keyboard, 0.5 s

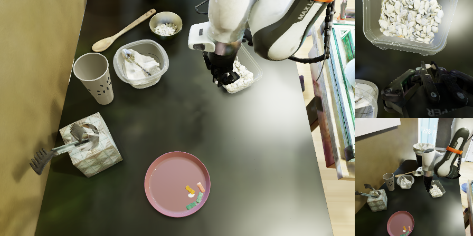R 123 720 487, 5 100 0, 60 -3 -80, 20. Camera 817, 0 89 45, 100 0 0

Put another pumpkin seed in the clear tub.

> d22 f4 w54 e7 x20
